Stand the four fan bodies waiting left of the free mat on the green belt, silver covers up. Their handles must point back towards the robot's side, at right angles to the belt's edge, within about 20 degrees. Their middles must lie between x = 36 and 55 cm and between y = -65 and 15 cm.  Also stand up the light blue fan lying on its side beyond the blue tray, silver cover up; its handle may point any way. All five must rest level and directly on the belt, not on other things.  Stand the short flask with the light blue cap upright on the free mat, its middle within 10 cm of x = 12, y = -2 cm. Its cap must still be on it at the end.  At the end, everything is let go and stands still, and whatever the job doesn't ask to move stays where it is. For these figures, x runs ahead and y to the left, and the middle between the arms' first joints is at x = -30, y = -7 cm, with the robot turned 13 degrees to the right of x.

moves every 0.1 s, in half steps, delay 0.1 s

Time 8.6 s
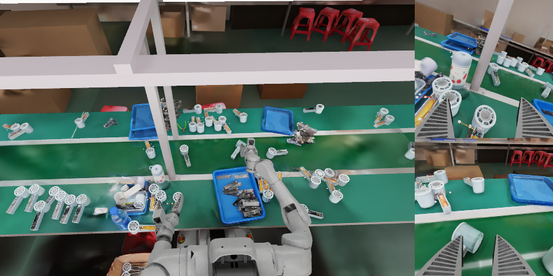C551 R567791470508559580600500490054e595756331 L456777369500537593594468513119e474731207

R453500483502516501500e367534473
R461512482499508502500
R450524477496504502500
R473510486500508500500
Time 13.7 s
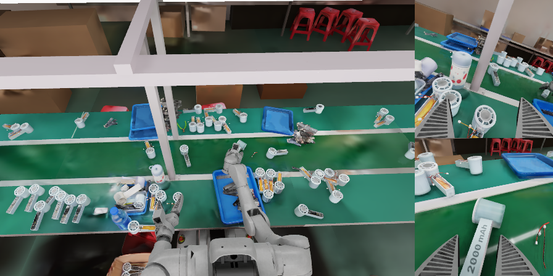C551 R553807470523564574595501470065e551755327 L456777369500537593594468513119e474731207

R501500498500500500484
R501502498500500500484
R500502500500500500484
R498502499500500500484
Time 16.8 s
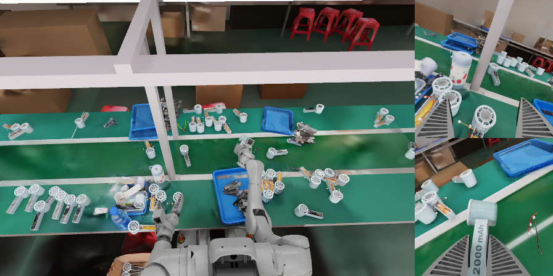C551 R561794472505564576587535465030e553754329 L456777369500537593594468513119e474731207

R531498512508508537490
R533498512507508535490
R532496513507506535490
R531498512506506536490e537508507
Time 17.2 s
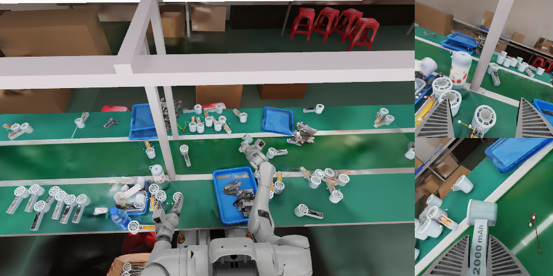C551 R567793475492560579572559463030e557754330 L456777369500537593594468513119e474731207

R529496511506508536490e540508506
R541500512505510533490
R536502511506508536490
R531498512506506536490
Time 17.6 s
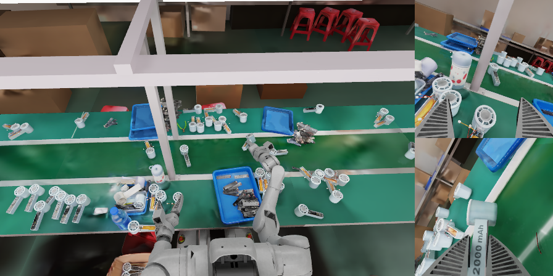C551 R573793477481553583551577462030e563755332 L456777369500537593594468513119e474731207

R529496514506506536490
R525496513506506536490
R523498512506506536490
R519506511506506529490e532502503
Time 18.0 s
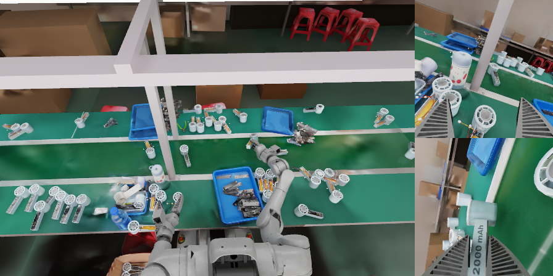C551 R580793479472543586526589464030e568754335 L456777369500537593594468513119e474731207

R514512508505504521490e528506498
R518516503502504511490
R514516501
R507514500
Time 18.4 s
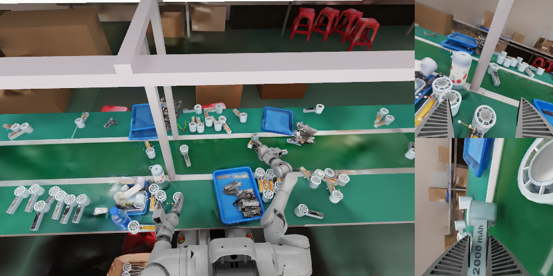C551 R582794481468537588513593466030e573754336 L456777369500537593594468513119e474731207

R507516500
R506518499
R504516501
R504516501
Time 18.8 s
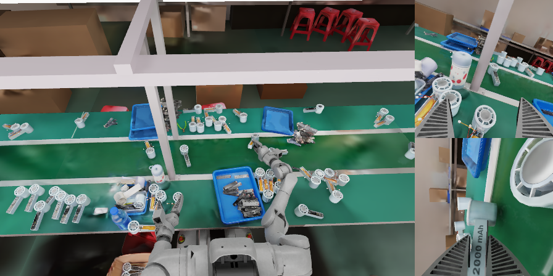C551 R582796481468536588512593466030e574754336 L456777369500537593594468513119e474731207

R506512499
R504508498
R503506500
R503506500
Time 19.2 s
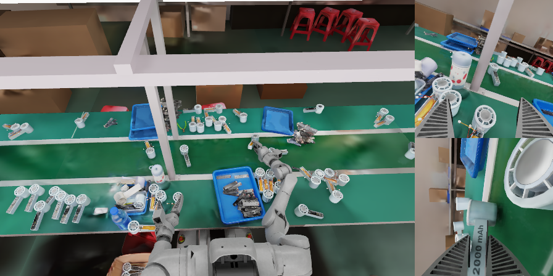C551 R583797481468536588512593466030e574754336 L456777369500537593594468513119e474731207

R503504500
R503504500
R503504500
R503504500
R503504500
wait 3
R500502500500500500535
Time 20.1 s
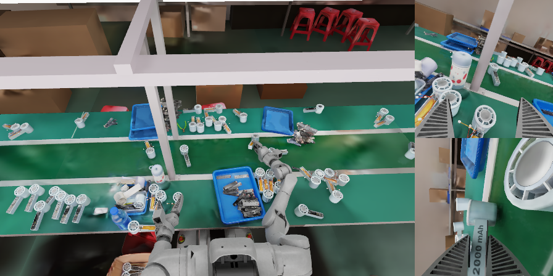C551 R583797481469536588513593466030e575754336 L456777369500537593594468513119e474731207

R500502500500500500535
R498498499500500500523
R499496502500500500505
R497496500
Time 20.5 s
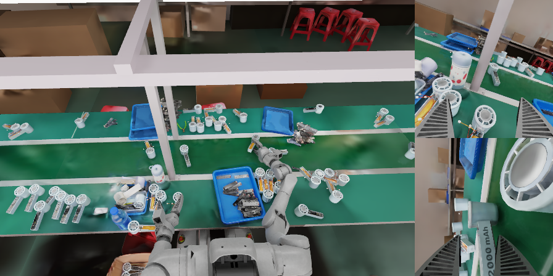C551 R583798481469537588513593466063e575755336 L456777369500537593594468513119e474731207

R497496500
R497496500
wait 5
R508488479 L480504483497490505500
R516476457 L460508464493480510500
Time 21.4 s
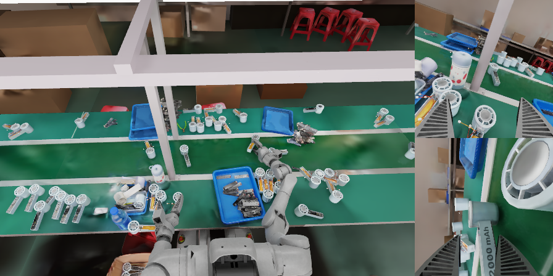C551 R583797480469537588513593466064e574755335 L455777369498537593594468514119e474730206

R519478447 L448510453491474513500e484442471
R516480443 L447512450490472515500e469450475
R516476443 L456514451490478515500
R512474445 L456516451489480512500
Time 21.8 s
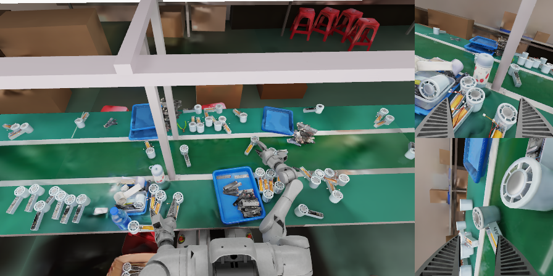C551 R588791470469536588512593466064e572758330 L445778360478541589592478533119e473721202

R509468450e499522467 L453516452490478510500e474474489
R507464453e503524465 L451514452492478511500e463480490
R515468452 L460512456492482511500
R513462455 L457512454492482511500
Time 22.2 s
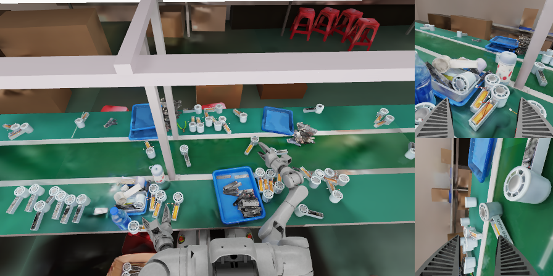C551 R589782460469536588513593466064e571762325 L435781351461544581587488548119e470716200

R506458457e509520467 L452512453492480511500e487494498
R505458459e520526458 L451514452490478510500e480502500
R515486472 L460510459493480510500
R511502488 L466508468493482510500
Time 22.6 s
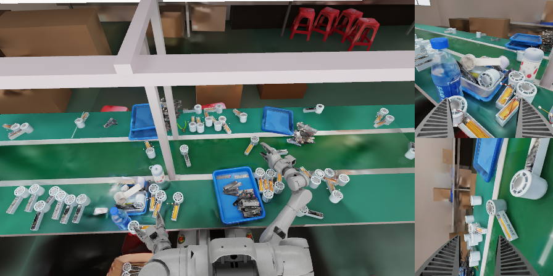C551 R590773452468536588513593467064e572765319 L425783341446545571579498561119e468716200

R502504497e526514477 L470506473494484508500e496528509
Re533516472 L483504486497490505500e481522506
R514510498 L491504491498494503500
R508506499 L488506489498492503500
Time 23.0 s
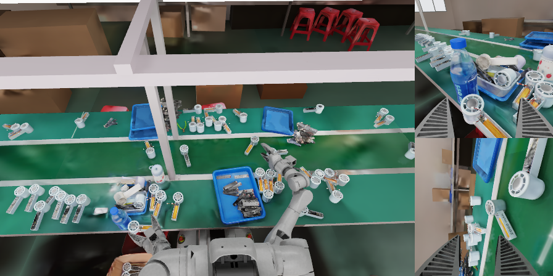C551 R590773452469536588513593466064e575767315 L419784336437544564572504569119e468719201

Re528510478 L487506488497492505500
Re537512472 L488504489498494503500
R507506497 L490504490499496502500e496506502
L491504491498496503500e496508502
